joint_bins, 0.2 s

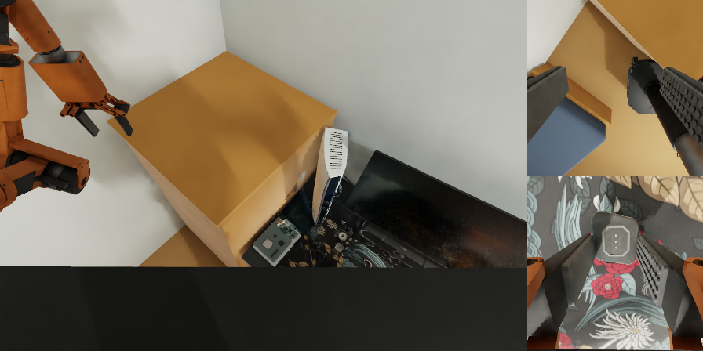R joints 76 -70 -97 -84 19 68 -41, 115 -385 48, 0 0 -100, 72 -69 0, 36. L joints -141 -81 114 -109 -50 147 -54, 459 362 600, -1 -1 -100, 0 -100 1, 73. Torso joints 210. Base. Camera 56 -1 1039, 54 1 -84, 1 -100 -1

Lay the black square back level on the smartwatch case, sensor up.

128 128 128 131 129 124 127 91 128 128 128 128 128 128 128 255 128 128 128 128
